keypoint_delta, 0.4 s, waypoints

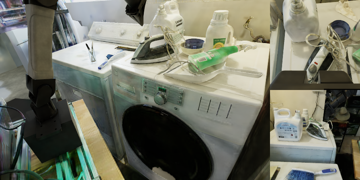R 19 136 761, 50 69 52, 72 0 -70, 0. Camera 338, -4 55 83, 100 8 0

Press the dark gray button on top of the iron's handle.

R500518502487514491488514492
